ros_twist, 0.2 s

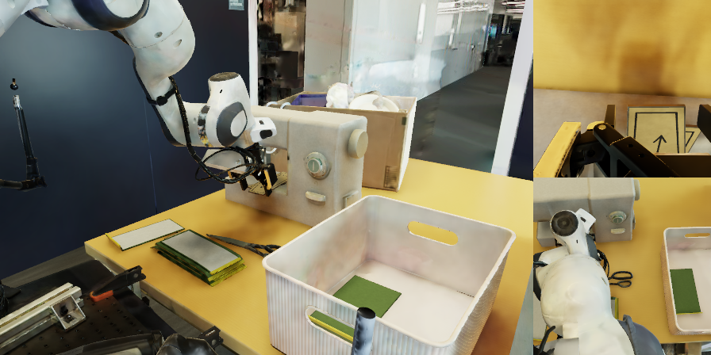R 740 225 88, 36 10 -93, -27 96 0, 76. Camera 73 -566 493, 63 70 -33, 75 -66 0

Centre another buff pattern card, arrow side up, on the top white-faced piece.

twist: {linear: {x: 0.005, y: 0.001, z: -0.007}, angular: {x: 0.00, y: 0.00, z: 0.00}}
gripper: {position: 0.036}
